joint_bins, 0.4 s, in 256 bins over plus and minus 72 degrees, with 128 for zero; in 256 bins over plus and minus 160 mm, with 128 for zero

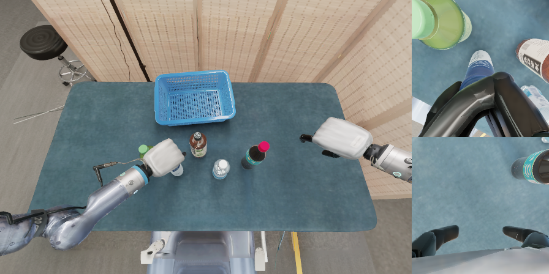R joints 21 -56 56 -64 -4 -52 -113, 447 -336 251, 1 0 -100, 53 85 0, 56, tips -12 93 120, -25 140 134, -27 83 82, -42 84 70, -57 82 62. L joints -66 -63 -4 -114 45 45 59, 406 116 166, -1 0 -100, 60 -80 -1, 44, tips 17 93 120, 34 132 135, 32 80 80, 45 82 66, 61 82 59. Camera 264 -8 740, 38 1 -92, 4 -100 1

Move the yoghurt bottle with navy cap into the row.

128 128 128 128 128 128 128 164 128 128 128 128 128 128 128 128 128 128 128 128 128 128 128 135 131 118 146 175 105 92 0 128 128 128 128 128 128 128 128 128 128 128 128 128 128 128
